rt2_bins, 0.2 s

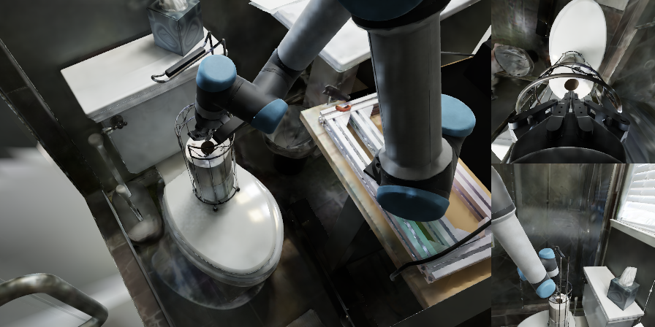R 426 271 401, 26 -2 -96, -6 100 -4, 1. Camera -82 593 1162, 41 -37 -84, -67 -74 0

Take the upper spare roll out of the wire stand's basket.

0 129 128 113 127 132 127 255
